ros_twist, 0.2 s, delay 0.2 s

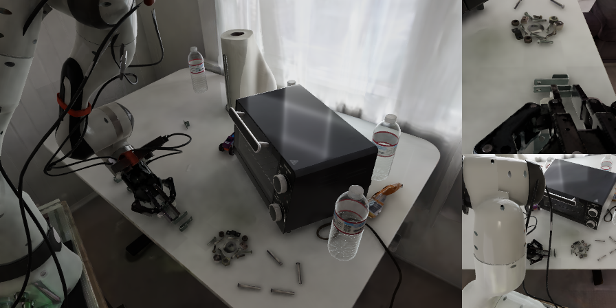R 291 31 25, 26 -83 -50, -95 -30 0, 21. Camera 190 -541 647, 35 70 -62, 86 -51 -9

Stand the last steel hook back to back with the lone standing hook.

twist: {linear: {x: 0.005, y: -0.019, z: -0.011}, angular: {x: 0.00, y: 0.00, z: 0.00}}
gripper: {position: 0.000}
